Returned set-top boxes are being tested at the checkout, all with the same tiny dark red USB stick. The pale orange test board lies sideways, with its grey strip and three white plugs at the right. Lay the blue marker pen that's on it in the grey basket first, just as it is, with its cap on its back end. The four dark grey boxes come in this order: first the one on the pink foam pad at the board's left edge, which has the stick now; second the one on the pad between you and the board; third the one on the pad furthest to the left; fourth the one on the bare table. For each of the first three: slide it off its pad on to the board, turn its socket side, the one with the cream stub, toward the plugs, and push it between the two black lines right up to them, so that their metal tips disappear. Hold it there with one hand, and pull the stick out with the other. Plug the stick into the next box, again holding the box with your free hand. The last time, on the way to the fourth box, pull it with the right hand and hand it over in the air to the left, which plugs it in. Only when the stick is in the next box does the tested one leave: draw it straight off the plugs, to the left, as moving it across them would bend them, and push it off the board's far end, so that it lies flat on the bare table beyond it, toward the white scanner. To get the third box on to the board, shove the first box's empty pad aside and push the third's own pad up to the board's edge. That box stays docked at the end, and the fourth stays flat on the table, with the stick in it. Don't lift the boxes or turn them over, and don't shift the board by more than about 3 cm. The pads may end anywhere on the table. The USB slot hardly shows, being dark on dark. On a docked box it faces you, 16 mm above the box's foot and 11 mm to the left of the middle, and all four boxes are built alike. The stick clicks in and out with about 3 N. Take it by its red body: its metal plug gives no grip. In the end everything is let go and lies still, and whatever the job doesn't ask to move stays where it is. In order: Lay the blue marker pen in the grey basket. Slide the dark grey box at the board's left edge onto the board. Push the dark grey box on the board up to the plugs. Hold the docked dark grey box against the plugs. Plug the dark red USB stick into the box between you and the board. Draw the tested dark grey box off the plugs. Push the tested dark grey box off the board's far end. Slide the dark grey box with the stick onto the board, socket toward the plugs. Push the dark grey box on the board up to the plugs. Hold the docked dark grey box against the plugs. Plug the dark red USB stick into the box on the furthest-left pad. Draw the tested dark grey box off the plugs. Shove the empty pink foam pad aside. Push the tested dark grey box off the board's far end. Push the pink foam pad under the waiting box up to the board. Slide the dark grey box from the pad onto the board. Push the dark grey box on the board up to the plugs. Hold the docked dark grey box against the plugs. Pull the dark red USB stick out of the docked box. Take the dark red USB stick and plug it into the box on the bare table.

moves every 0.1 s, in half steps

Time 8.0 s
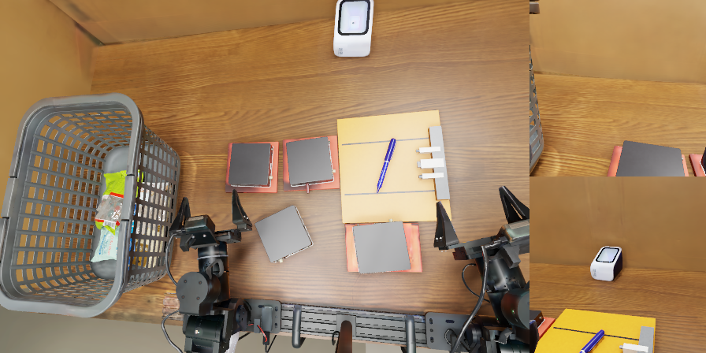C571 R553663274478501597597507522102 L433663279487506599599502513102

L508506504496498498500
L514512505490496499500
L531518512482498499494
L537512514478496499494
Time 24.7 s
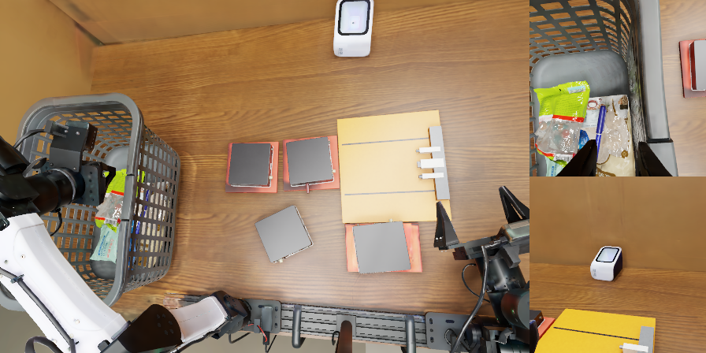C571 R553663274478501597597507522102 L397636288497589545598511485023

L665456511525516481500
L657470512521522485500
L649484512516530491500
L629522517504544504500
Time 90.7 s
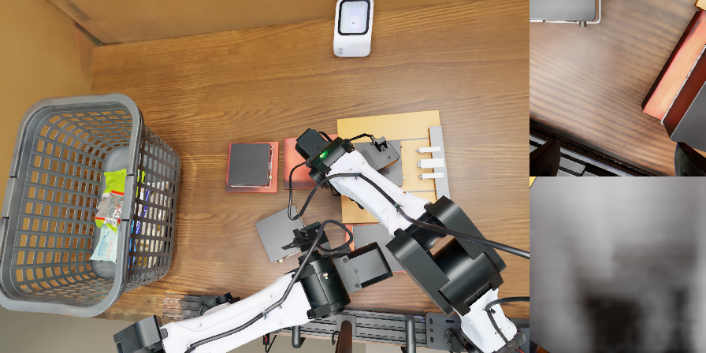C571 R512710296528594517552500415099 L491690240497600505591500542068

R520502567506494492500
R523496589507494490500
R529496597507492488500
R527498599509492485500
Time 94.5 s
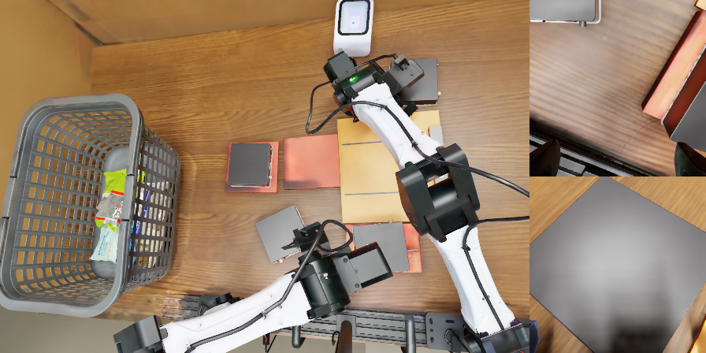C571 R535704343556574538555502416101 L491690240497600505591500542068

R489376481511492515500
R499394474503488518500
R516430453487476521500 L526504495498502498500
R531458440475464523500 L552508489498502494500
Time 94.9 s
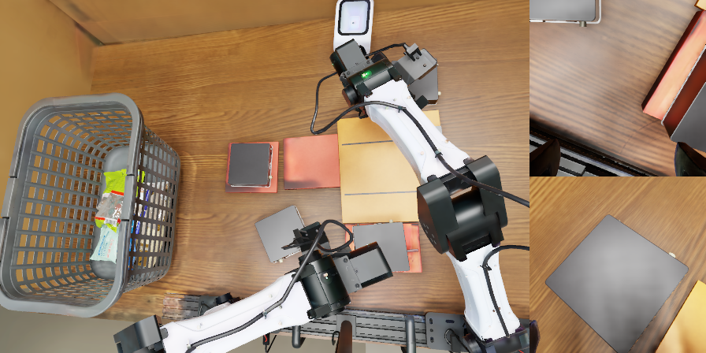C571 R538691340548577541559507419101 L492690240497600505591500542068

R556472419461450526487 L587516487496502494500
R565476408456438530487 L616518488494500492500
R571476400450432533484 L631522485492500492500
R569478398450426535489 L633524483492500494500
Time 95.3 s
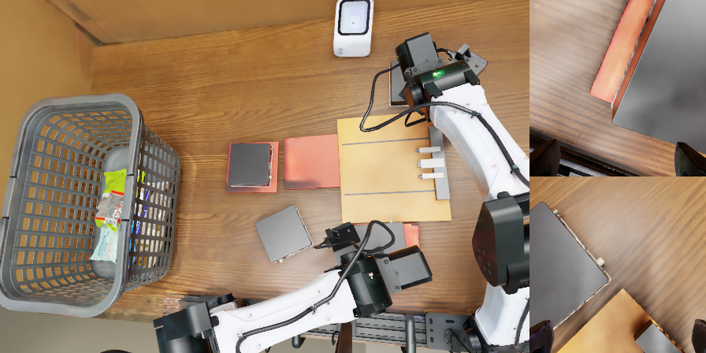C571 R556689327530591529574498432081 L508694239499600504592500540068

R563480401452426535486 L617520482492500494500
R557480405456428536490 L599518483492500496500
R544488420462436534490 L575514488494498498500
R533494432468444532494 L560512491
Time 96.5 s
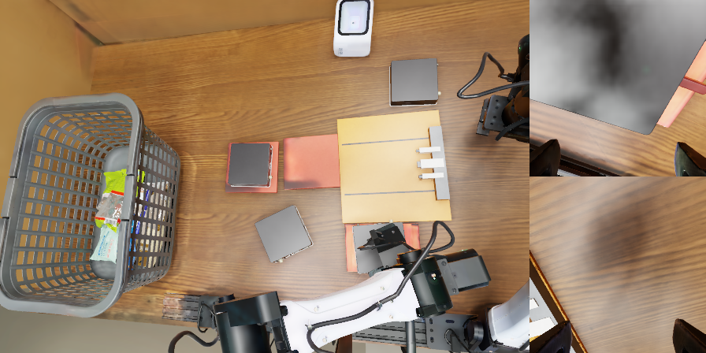C571 R578688308503600500595497469061 L526698238500600501591500541068

R482494497500496506500 L502502496
R486494499
R490494501
R492494500
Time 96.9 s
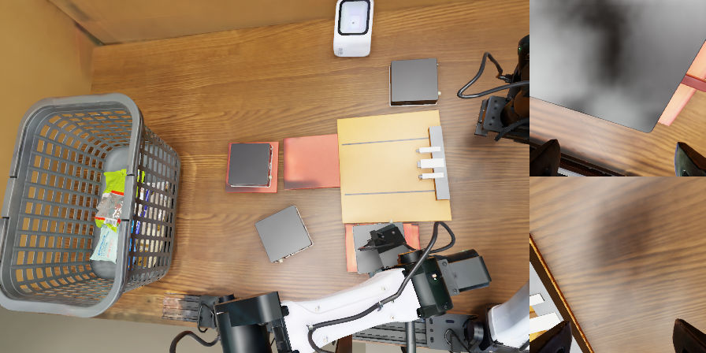C571 R577688307501600499595499469061 L526698238500600500591500541068

R494494500
R496494500
R498494500
R500494500
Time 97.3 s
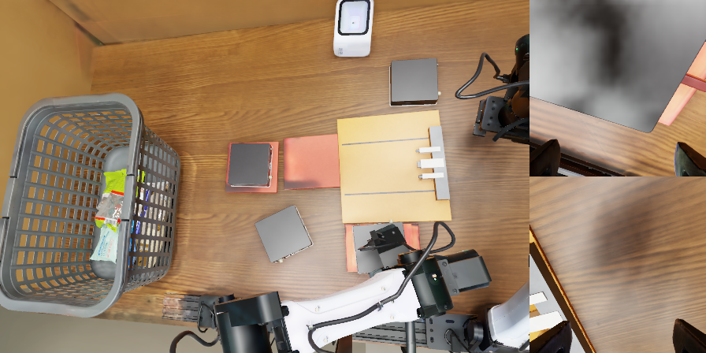C571 R576688307500600499595499470061 L526698238500600500591500541068

R502494500
R502494500
R502494500
R502494502
R500496500
R502494502
R500496502
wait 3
L496516504
L492532506498498502500
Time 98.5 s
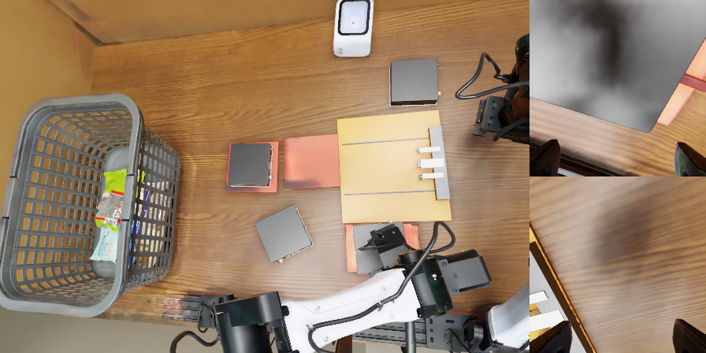C571 R576688307500600499595499470061 L527698238501600501591499541068

L490544505
L484552501498498506500
L488542501
L490530503498500502500
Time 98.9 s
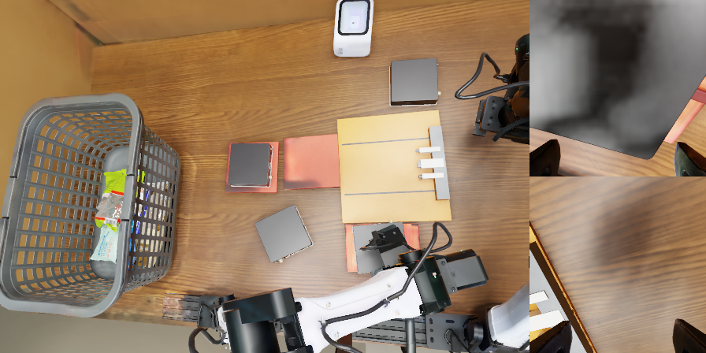C571 R576688307500600499595499470061 L528704238501600500591499541068

L492520502
L488516501
L486514501
L486514501
L486514501
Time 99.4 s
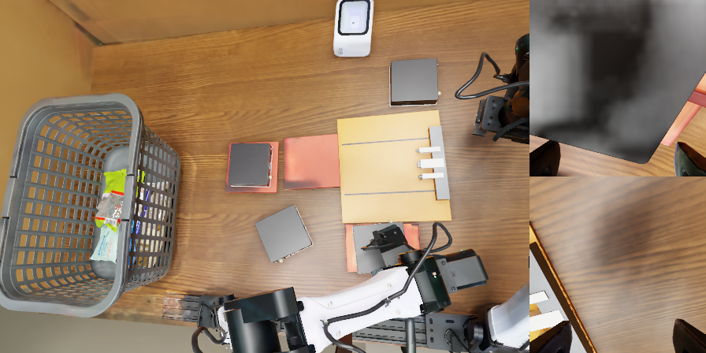C571 R576688307500600499595499470061 L528705238501600501591498541068

L486514501
L488510501
L492504502
L496502502
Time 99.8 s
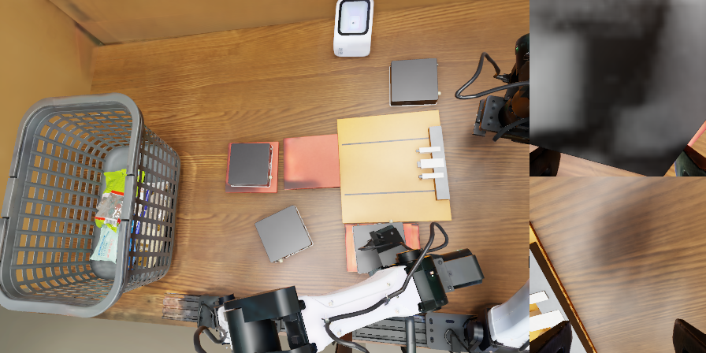C571 R576688307500600499595499470061 L527706238500600500591500541068

hold
hold
hold
L493494510508504502500
L485488523516508503500
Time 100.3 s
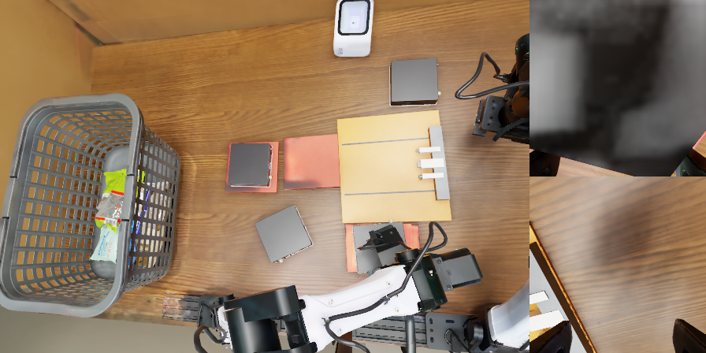C571 R576688307500600499595499470061 L526707238499600500592501540068

L476488539526518507500
L473484553534528508500
L465484566543534510500
L462484576549540511500
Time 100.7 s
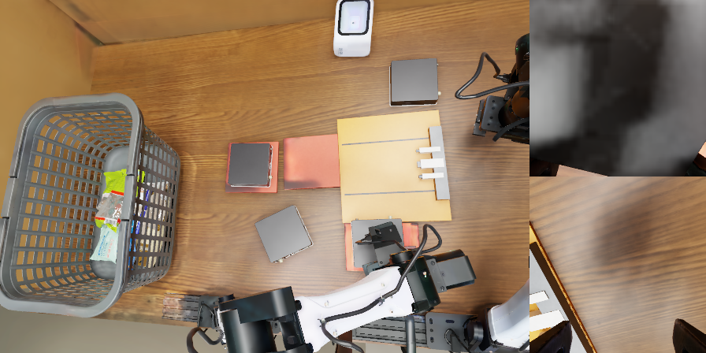C571 R576688307500600499595499470061 L523707241498600509596500528068

L460484582549544511500
L458484586547546512500
L459482588539548510500
L459480588535548510500
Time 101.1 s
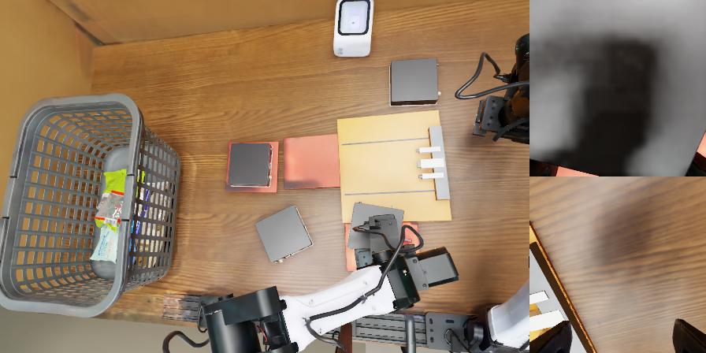C571 R576688307500600499595499470061 L519708249502597523600497506068

L460482586528552509500
L464484578520554507500
L464486578516556507500
L466486574514556507500
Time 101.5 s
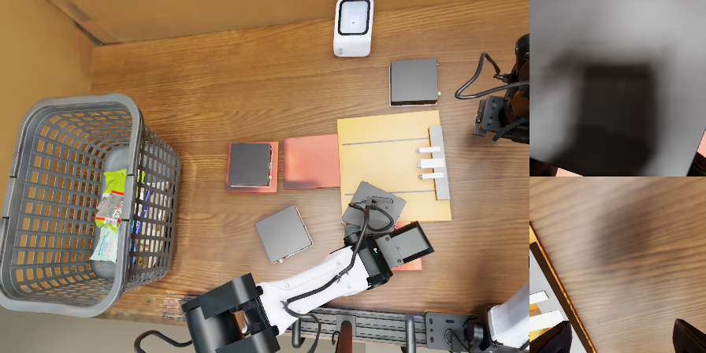C571 R576688307500600499595499470061 L515707260509596527598496481068

L467486568514558505500
L471488566512560505500
L473488565512560505500
L475490563512562505500
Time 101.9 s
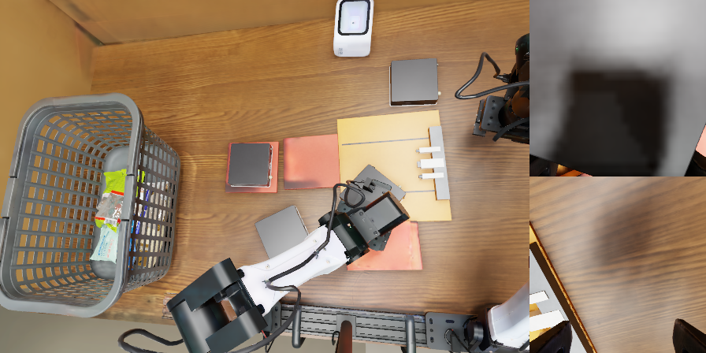C571 R576688307500600499595499470061 L511708270517595525589496455069

L481496565512562503500
L487502567512562503500
L487504565510562503500
L489502559506562504500
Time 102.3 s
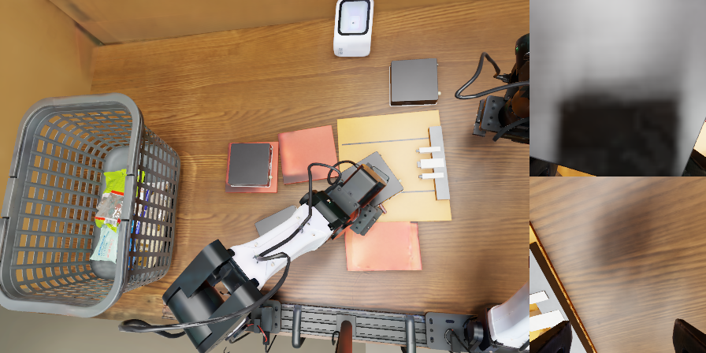C571 R576688307500600499595499470061 L507709279524595521573497432069

L493494566508560502500
L496490570508556502500
L493488556506546502500
L491486549506534502500
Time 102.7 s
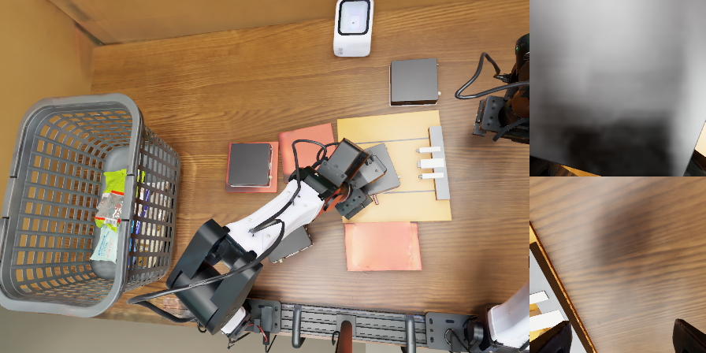C571 R576688307500600499595499470061 L505710287528595515554497416069

L494486534508522502500
L501486526508512502500
L505486520506506502500
L505486520506502500500
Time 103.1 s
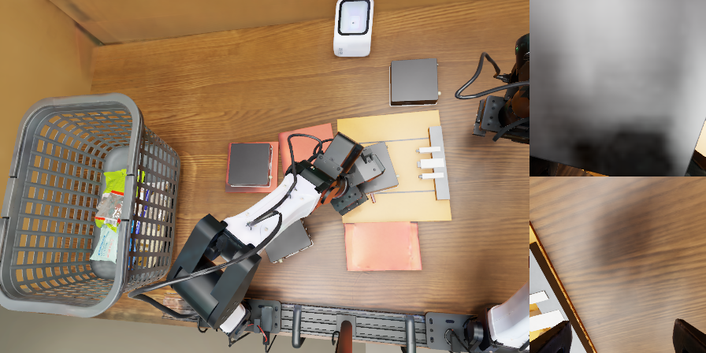C571 R576688307500600499595499470061 L504710288528595513548498412069

L505486520
L505486520
L507486518
L507488514
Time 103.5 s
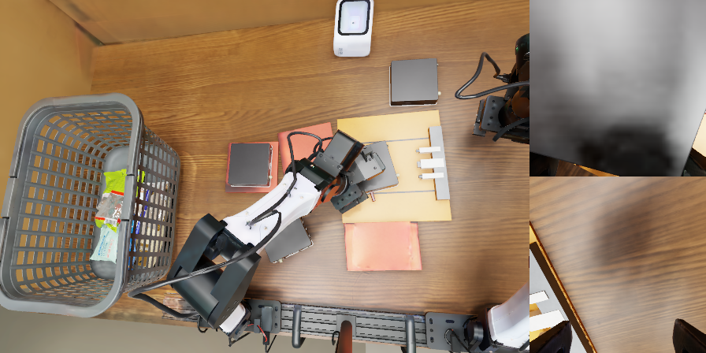C571 R576688307500600499595499470061 L504709290528595514547499412069

L505492510
L502494506
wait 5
L493488488500502500500
L485478477500504498500
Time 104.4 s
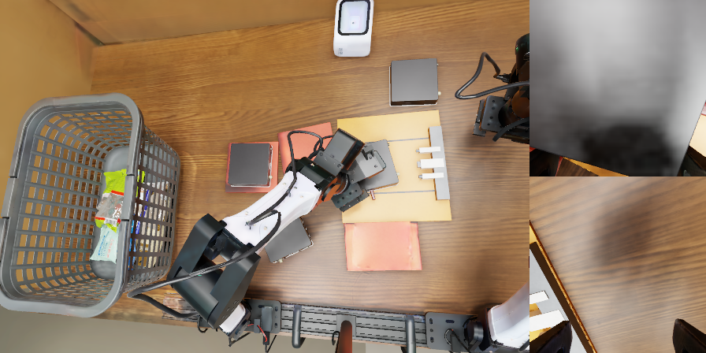C571 R576688307500600499595499470061 L504708290528595515548500412069

L468478472502516498500
L454480468502528498500
L457498482498536502500
L468514496494542504500
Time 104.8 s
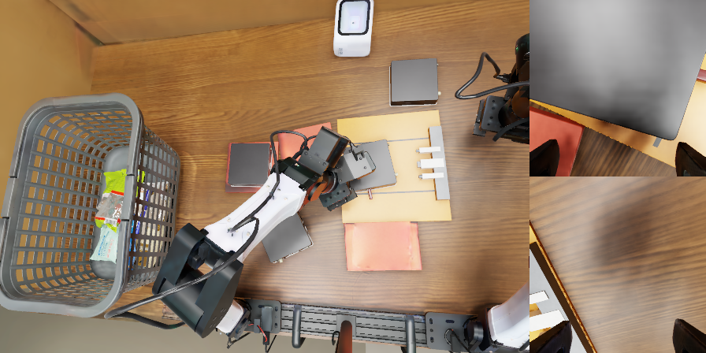C571 R576688307500600499595499470061 L498705291529594515540502408069

L482520509494542506500
L499520520492540504500
L503516512490534505500
L502510506490526505500
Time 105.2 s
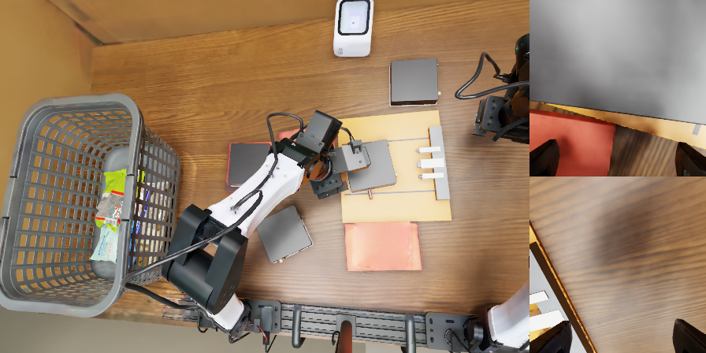C571 R576688307500600499595499470061 L496706297526596509526502403069

L504506496492518500500
L507508488492514498500
L505510482492510498500
L505512480492508498500
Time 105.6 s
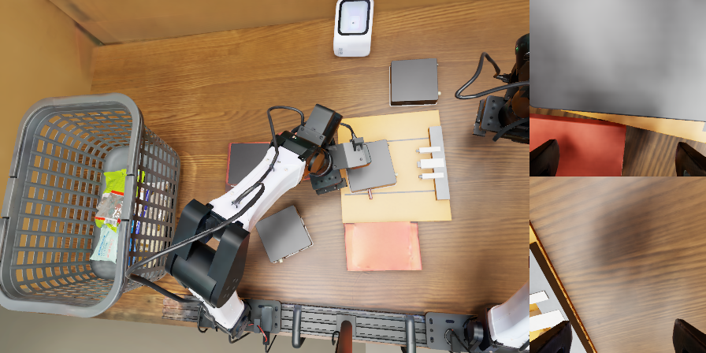C571 R576688307500600499595499470061 L496706298526596508521502402069

L505510480492506498500
L505510480492506496500
L505510482492504498500
L503508484494502498500
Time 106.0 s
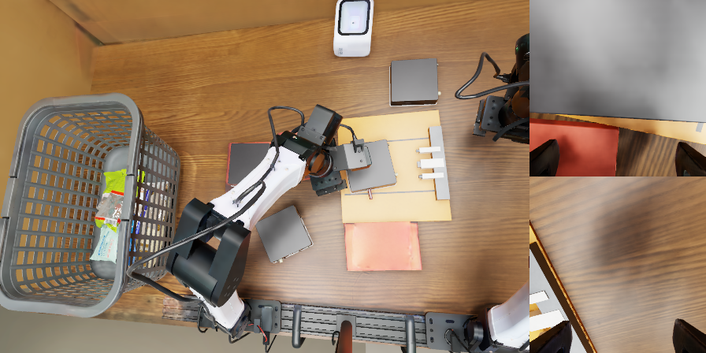C571 R576688307500600500595499470061 L496707297527596505520500402069

L501506488
L502504492
L500504492
L498504494
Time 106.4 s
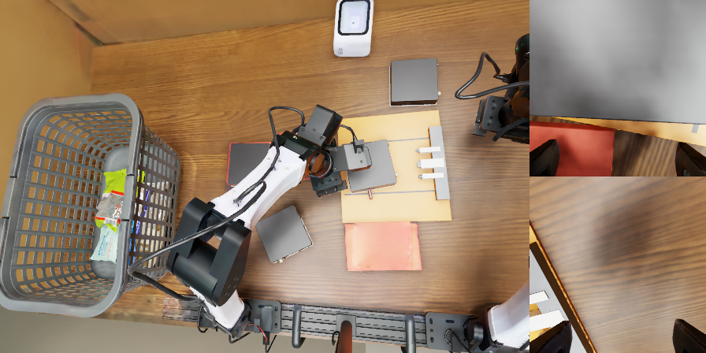C571 R576688307500600500595499470061 L496707296528596505520499402069

L496504494
L496504494
L498502496
hold
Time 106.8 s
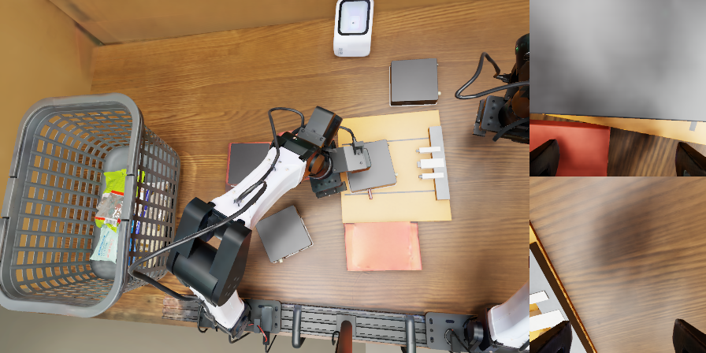C571 R576688307500600500595499470061 L496708296527596504520498402069

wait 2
L512504497501508490500
L524508495503516480500
L534506504508526470500
L539500514514534465500
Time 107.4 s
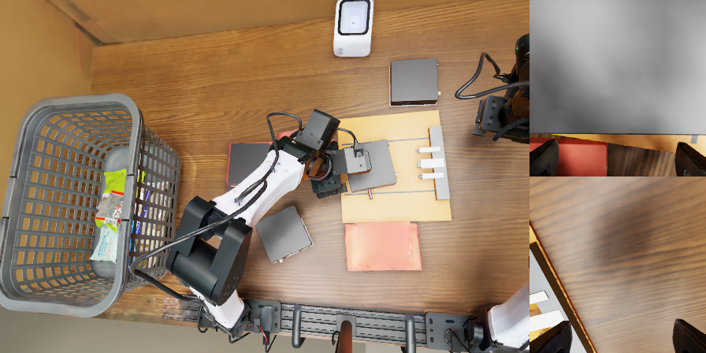C571 R576688307500600500595499470061 L498709296536593505514500401068

L555490519514534467500
L569486516513532475500
L565490511507520486500
L569486514505512488500
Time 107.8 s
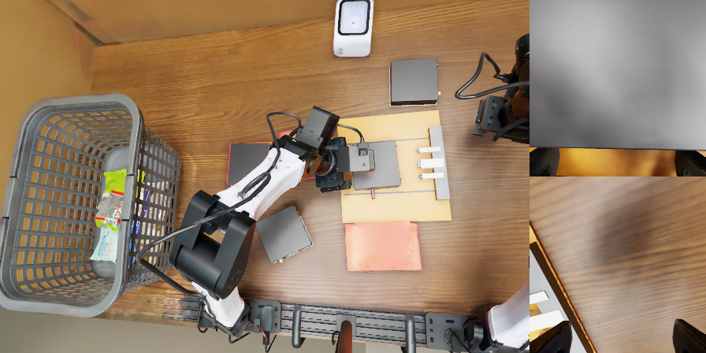C571 R576688307500600500595499470061 L504709299544590505504504400068

L569488508504510492500
L566490505502508494500
L560490503500506494500
L554488505500504494500
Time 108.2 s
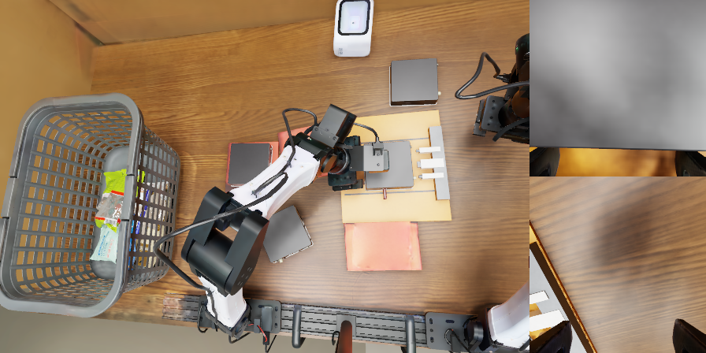C571 R576688307500600500595499470061 L511709299545589504500505400068

L548488507500504494500
L543488510502504492500
L534488508502502492500
L530488506502502494500
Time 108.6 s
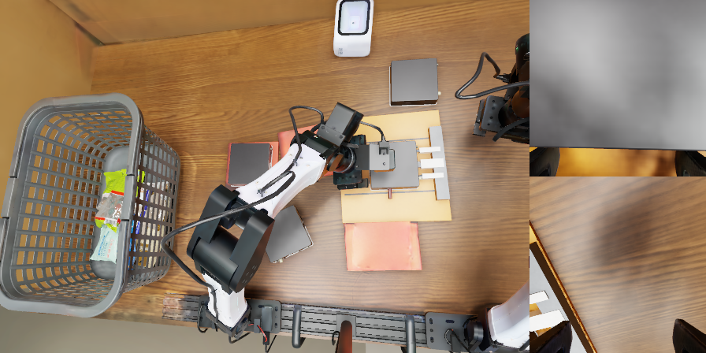C571 R576688307500600500595499470061 L513709299545589503499504400068

L528488507502502494500
L528488509502502494500
L526488507502502494500
L526488507502502494500
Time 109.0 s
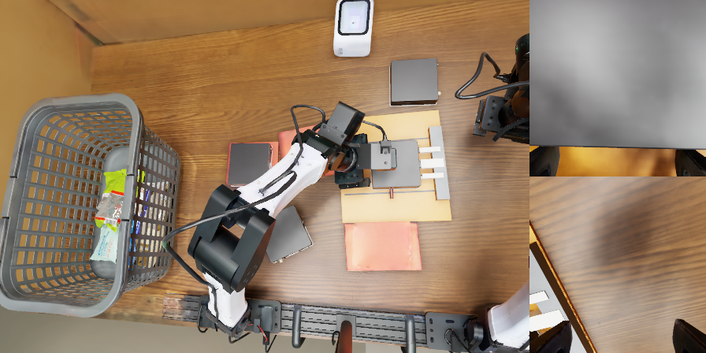C571 R576688307500600500595499470061 L515709299546589503499504400068

L522492505500502494500
L516494503
L516494503
L514494503502502494500
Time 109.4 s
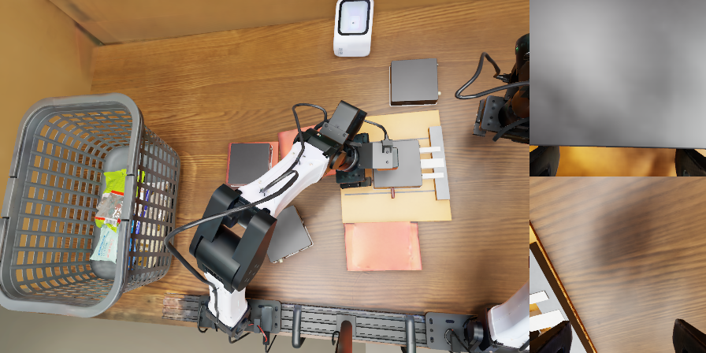C571 R576688307500600500595499470061 L515709300545589503499504400068

L514494503502502494500
L514494503
L514494503
L514494503
L514494503
L514494503502502494500
L514494503
R474504501496512504492 L490488505502502494500
R448508503492522508492 L464482506504502492500
R412512503485538515482 L465456512506500492500
R388522500475550519485 L471430512506500494500
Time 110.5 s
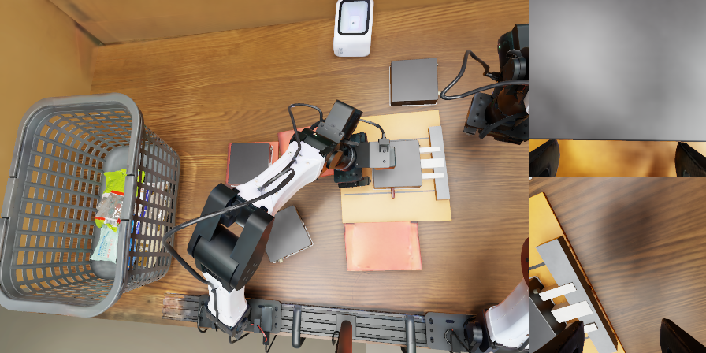C571 R567685308497600497593502463043 L514708299548588502499502400068

R366532497465560524476 L478414503504488498500
R353536494459568526482 L490408503506476500500
R363538489461564524490 L496420496502448502500
R381540486463556520500 L495434490498426506500
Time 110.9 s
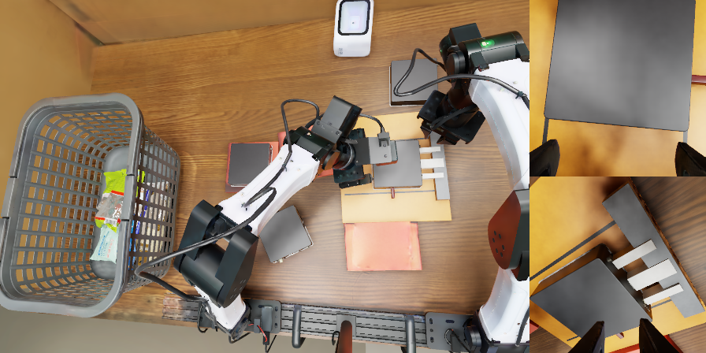C571 R544687307483597484580504441022 L515697298549587507511502401068

R423558484469542512500 L499456480494404506489
R457576486474530507500 L493474478492390506489
R484578493482520503500 L493486482492380506477
R494576492484514501500 L493488488492376504482
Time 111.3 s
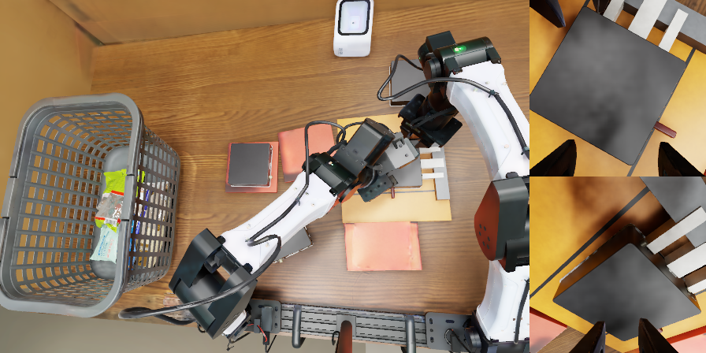C571 R537693308477595481572504431021 L522693292540589522552498415044

R499562486484510501500 L494486494496370502487
R501550482484506499500 L492480500498364500494
R501544482484504499500 L494480504500370500500
R501542482486504499500 L498488506502380500500
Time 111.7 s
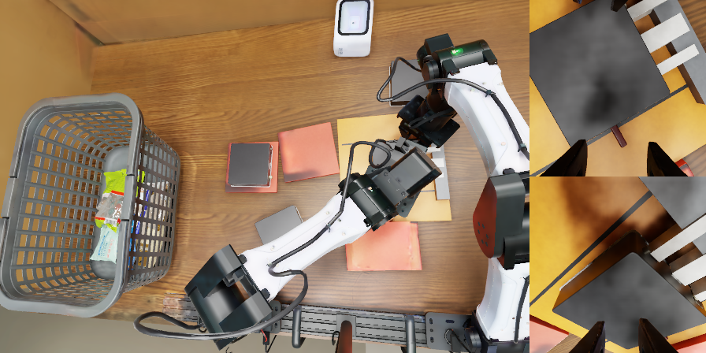C571 R537695308476595481571504429021 L527691285522592533590494456035

R501542484486504499500 L490508501500400506500
R501540482486504499500 L488514499502416508500
R501534484488504501500 L484524505506440508500
R501522490492502500500 L483530511508460508500
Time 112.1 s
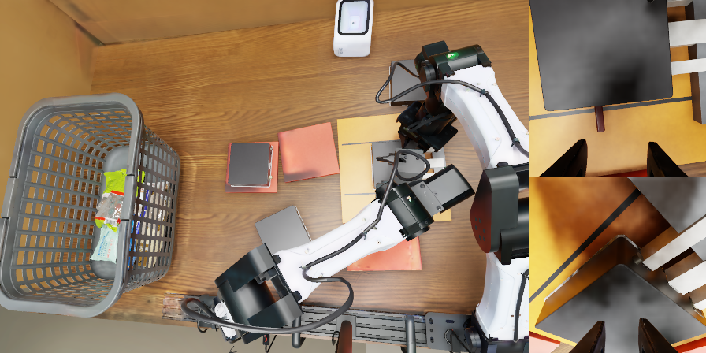C571 R537699306476594476570499428021 L530696280507594533599496490035

R500508498 L475536517509476510500
L473536521511486509500
L473524521511490509500
L465516516509492512500
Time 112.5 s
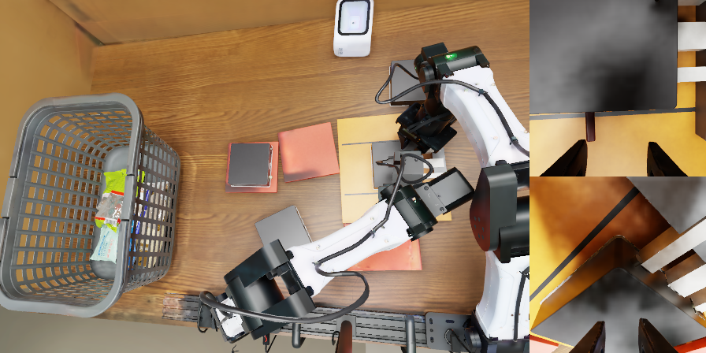C571 R537700305476594475570499428021 L531699281507594534600494496035

L463514514509494514500
L463512514509494514500
L463512514509496514500
L463512514509496514500
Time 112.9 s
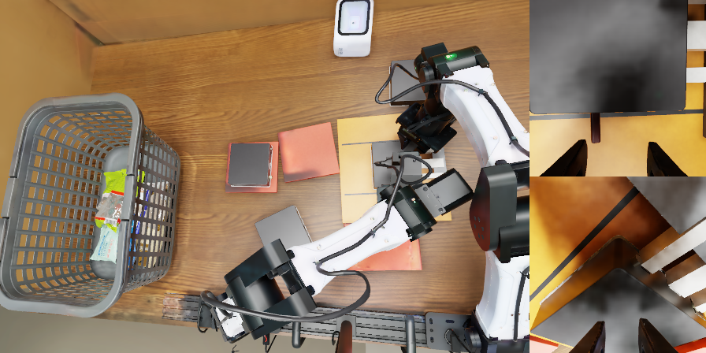C571 R537700305476594475570499428021 L530701281505594535600496497035

L469506514507496512500
L481498513506496508500
L488498509504498504500
L492498504
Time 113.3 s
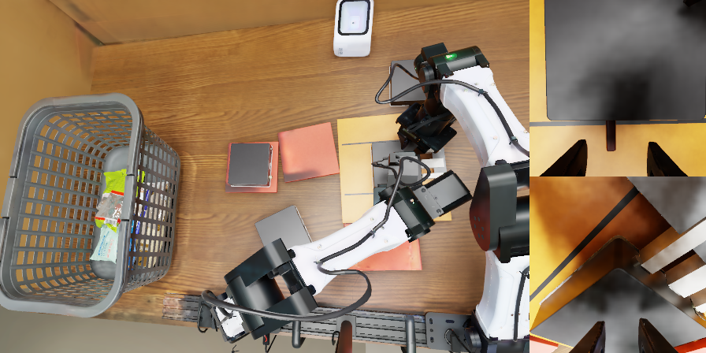C571 R537700305476594475570499428021 L528701282501593538600500497035

L494500500
hold
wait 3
R504510502 L494514502498498500500
R508524502 L490530503
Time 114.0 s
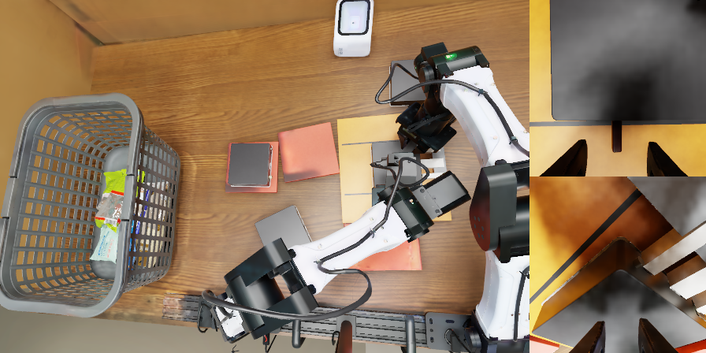C571 R536701306476594476570500428021 L526702282500593538600501498035

R512536499498500496500 L496540504498498500494
R518542491494500492500 L504542506500500500494
R517534485494500492500 L506534504
R515528483494498494500 L502524500
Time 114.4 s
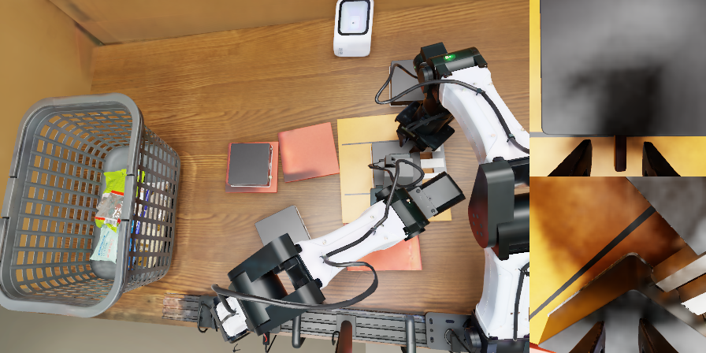C571 R536703308475594477569501428021 L526707282500593538600501499029

R515528483494498494500 L502514500
R515528483494498494500 L504510502
R515528483494500494500 L504510502
R515528483494500492500 L504510502
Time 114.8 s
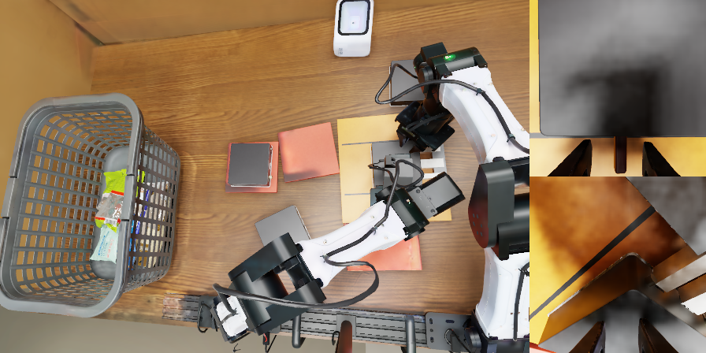C571 R536703308475594477569501428021 L526707283500593538600500499029

R515528483494500492500 L502510500
R515528483494498492500 L502506500
R515528483494498492500
R515528483494498492500
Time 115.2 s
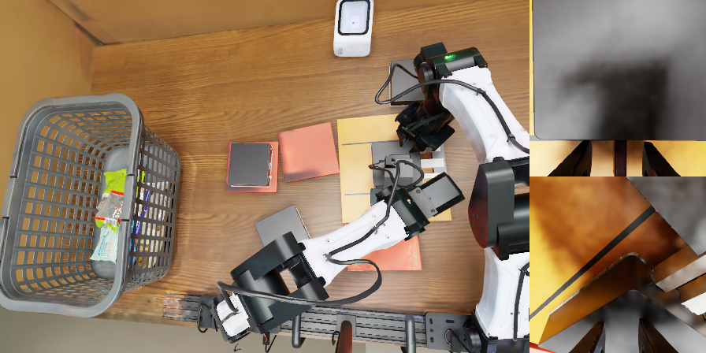C571 R536703308475594477569501428021 L526708283500593538600501499029

R515528483494498492500
R515528483494498492500
R515528483494498494500
R515528483494498492500 L502500500500500500481
R515528483494498492500 L502500500500500500481
R515528483494500492500 L502500500500500500492
